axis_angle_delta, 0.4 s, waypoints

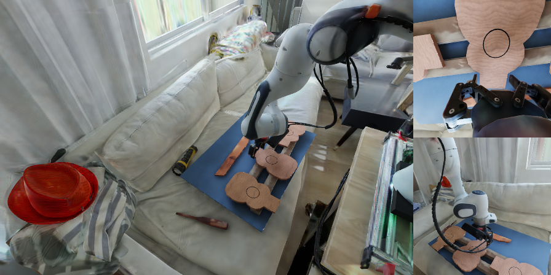R 517 -124 85, 0 0 -100, 9 100 0, 89. Camera 261 548 856, 49 -54 -68, -78 -62 -7

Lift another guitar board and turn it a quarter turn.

position: 0.0 0.0 0.1; rotation: 0.60 -0.19 0.78 0.1; gripper: 8.5
